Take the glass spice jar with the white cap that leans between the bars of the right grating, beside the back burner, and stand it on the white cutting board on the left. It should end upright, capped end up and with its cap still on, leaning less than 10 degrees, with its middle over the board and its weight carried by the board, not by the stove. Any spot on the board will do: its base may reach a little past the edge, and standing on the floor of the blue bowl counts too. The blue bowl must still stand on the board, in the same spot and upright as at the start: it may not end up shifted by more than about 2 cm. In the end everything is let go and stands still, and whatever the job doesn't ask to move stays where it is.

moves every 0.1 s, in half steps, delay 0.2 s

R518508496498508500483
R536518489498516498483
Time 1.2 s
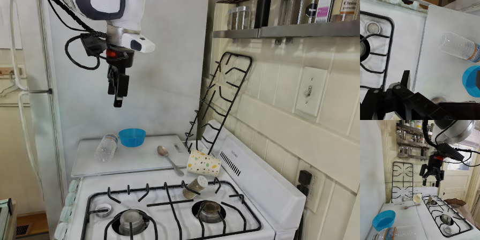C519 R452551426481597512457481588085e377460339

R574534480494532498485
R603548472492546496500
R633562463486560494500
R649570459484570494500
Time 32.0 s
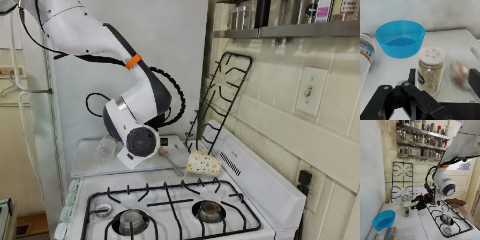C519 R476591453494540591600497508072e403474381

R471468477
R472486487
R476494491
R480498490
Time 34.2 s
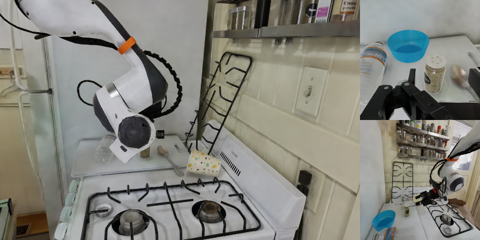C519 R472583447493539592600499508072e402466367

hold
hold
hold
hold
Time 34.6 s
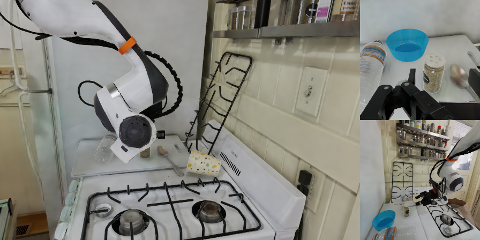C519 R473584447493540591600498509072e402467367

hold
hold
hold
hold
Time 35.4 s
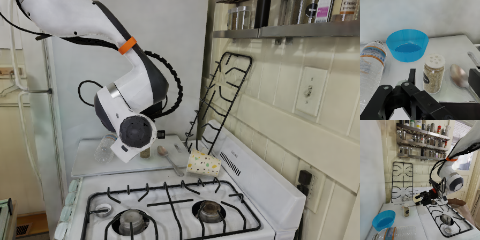C519 R473584448493539592600499509072e402467367

hold
hold
hold
hold
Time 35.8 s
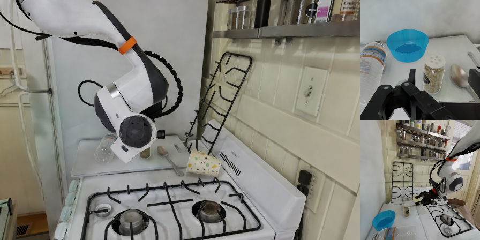C519 R473584448493539592600499509072e402467367

done
